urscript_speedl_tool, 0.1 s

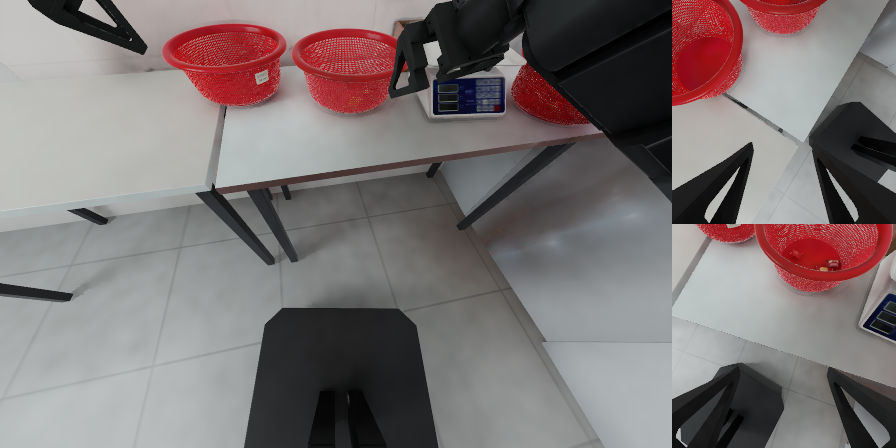R 136 149 349, -28 81 51, 87 0 48, 99. L -304 105 374, 36 86 35, 70 0 -72, 66. Base. Camera 348, 1 87 49, 100 -1 0

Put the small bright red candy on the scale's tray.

speedl(in_tool([0.000, 0.000, 0.000, 0.00, 0.00, 0.00]), a=5) # right
rq_move(2) # right
speedl(in_tool([0.000, 0.000, 0.000, 0.00, 0.00, 0.00]), a=5) # left
rq_move(89) # left
set_base([0.049, -0.021, 0.03])
